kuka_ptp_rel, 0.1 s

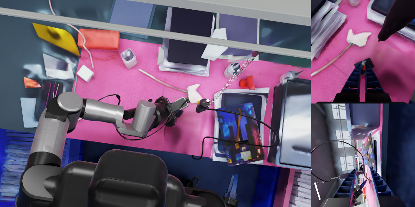R joints 53 -28 14 -81 -25 -62 3, 90 -389 104, 96 -17 -20, -20 3 -98, 40. L joints -63 19 -88 -87 -151 -48 -139, 334 -130 36, 32 -45 -84, -81 -59 1, 10. Camera 152 -68 1417, 14 2 -99, 15 -99 0

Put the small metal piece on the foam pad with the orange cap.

R: GRIP(40.2)
L: PTP_REL {A1 2.71, A2 -0.73, A3 1.23, A4 1.11, A5 -1.58, A6 -0.17, A7 1.33}
L: GRIP(0.0)
